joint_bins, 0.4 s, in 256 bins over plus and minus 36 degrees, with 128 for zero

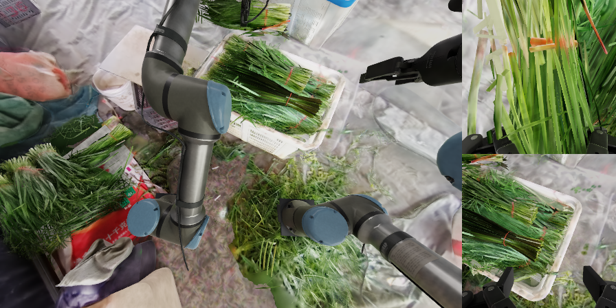R joints -73 -55 -110 -77 84 16, 378 -357 630, 50 2 -86, 0 -100 -2, 87. L joints -104 -144 -23 -90 94 83, 832 -22 478, 24 -1 -97, -96 11 -24, 72. Camera 77 2 942, 28 3 -96, 4 -100 -2

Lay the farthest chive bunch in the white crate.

128 128 128 128 128 128 253 98 120 147 121 128 116 90
